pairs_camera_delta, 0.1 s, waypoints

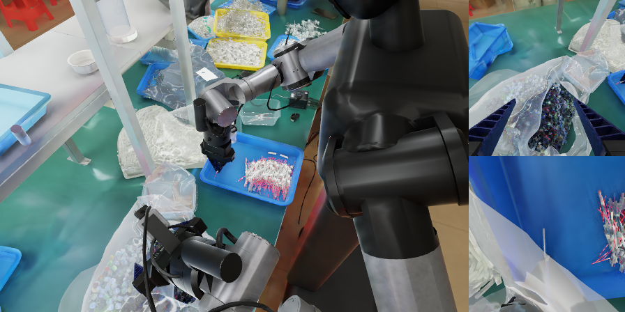R -58 49 999, 0 63 77, 89 36 -29, 8. L -168 192 597, -65 3 76, 60 -60 53, 103. Camera 819, 0 -63 -77

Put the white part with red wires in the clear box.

R: position x=+7 y=-37 z=-27 rotation rx=+0.0 ry=+0.0 rz=-0.1 grip=-8
